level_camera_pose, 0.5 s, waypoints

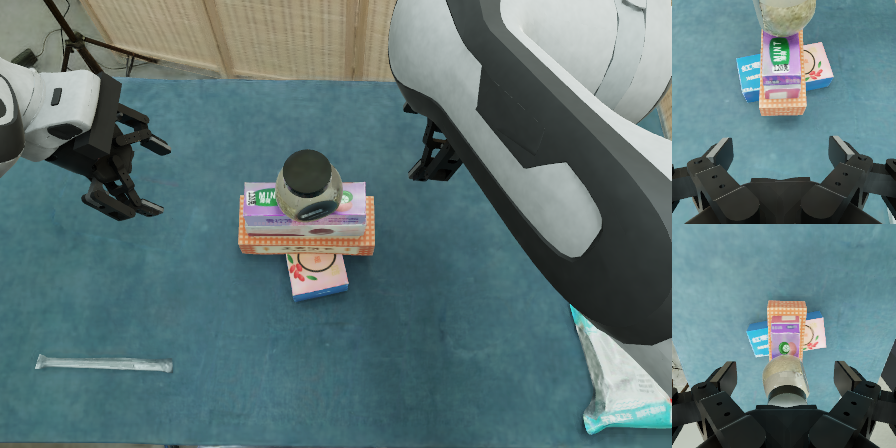R 100 511 304, -26 97 -1, 2 0 -100, 85. L -237 613 301, 50 86 0, 1 0 -100, 85. Camera 852, 1 93 36, 100 -1 0
R525628326474597499502500400085 L441653325550586500501500400085

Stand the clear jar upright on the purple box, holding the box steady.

done
